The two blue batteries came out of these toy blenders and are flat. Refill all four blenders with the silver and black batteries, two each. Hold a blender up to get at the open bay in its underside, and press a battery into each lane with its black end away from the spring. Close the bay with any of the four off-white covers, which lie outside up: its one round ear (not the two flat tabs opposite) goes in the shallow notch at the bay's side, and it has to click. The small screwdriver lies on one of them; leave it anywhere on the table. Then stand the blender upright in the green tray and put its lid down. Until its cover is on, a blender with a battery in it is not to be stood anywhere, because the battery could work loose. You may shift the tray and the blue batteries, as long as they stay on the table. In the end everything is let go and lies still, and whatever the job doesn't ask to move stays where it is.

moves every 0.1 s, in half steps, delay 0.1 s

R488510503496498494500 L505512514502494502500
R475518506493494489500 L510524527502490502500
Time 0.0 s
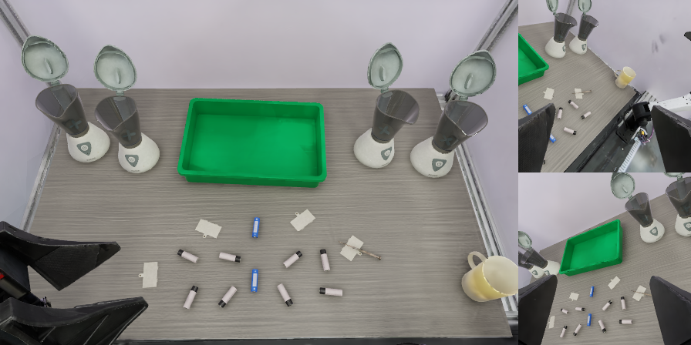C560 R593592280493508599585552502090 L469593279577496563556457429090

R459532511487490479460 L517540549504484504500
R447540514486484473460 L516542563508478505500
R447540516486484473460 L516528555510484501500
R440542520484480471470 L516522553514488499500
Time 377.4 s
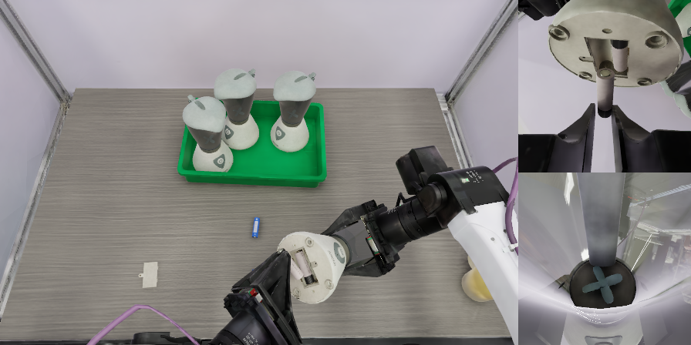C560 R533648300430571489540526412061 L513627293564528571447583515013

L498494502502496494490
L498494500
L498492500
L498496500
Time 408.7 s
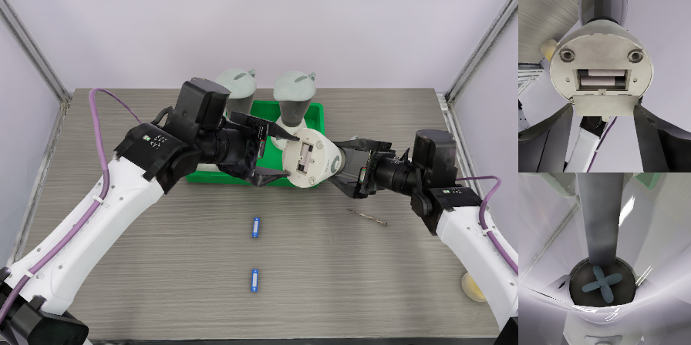C560 R537651350428542555482565426060 L517631340571560535520434572056

L520528507500500502490
L515528509
L513532509
L509532509
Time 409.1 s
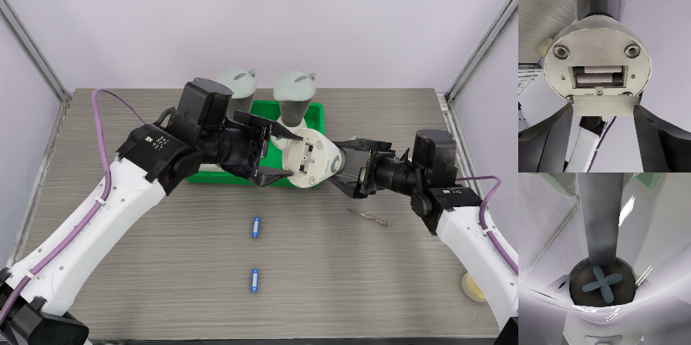C560 R537651350428542555482565426060 L518630340572559536520432571056

L509534509
L510534507496500504490
L510534507496500504490
L510534507494500504490
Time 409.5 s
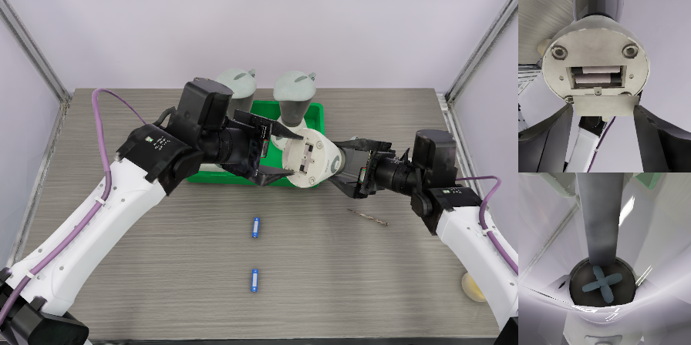C560 R537651350428542555482565426060 L519631340572559537520432571056

L508532507494500504490
L504522504
L500508500
L498496498
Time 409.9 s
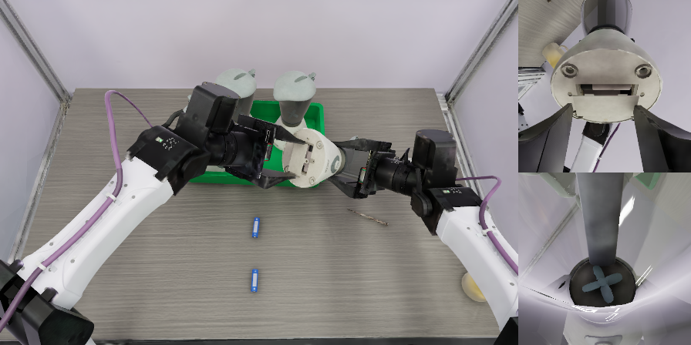C560 R537651350428542555482565426060 L520636341571561535521435573056

L498492500
L498492498
L498492498
L498492498
L498492498
L498492500
L498494498
L498494498
L498494498
L498494498
L500494498
L498494500
L498494498
L500494498
L500494498
L498494500
L500494498
L500494498
L500494500
L500496500
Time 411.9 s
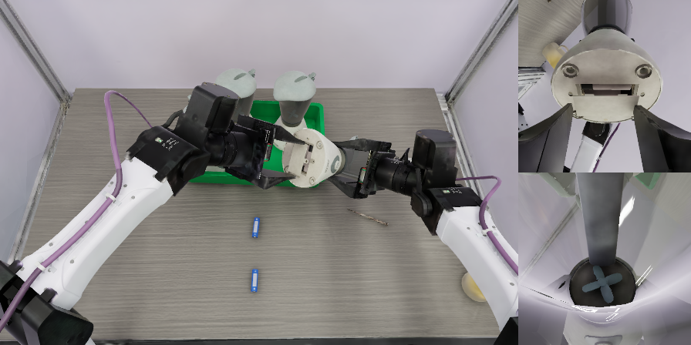C560 R537651350428542555482565426060 L519635341571561535521434572056

hold
hold
hold
hold
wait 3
